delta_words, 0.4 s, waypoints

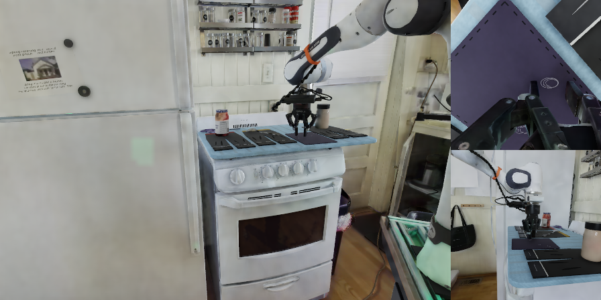R 334 240 1034, 2 100 1, -83 1 56, 34. Camera 311, -1 28 96, 100 4 0

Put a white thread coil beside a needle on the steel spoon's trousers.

R left 1 down 20 near 4 tipleft 1 close 1
